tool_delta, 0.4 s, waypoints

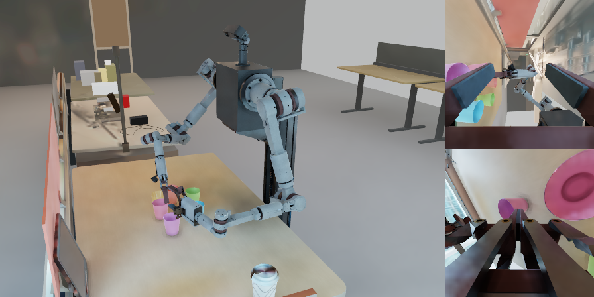R -256 831 1596, 19 78 -60, -4 62 78, 0. L -218 730 1439, -66 -8 75, 3 -100 -8, 78. Base. Head 0 50. Camera 956, 0 34 94, 100 0 0

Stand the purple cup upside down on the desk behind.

R495498510486502498528 B500500499 E500499
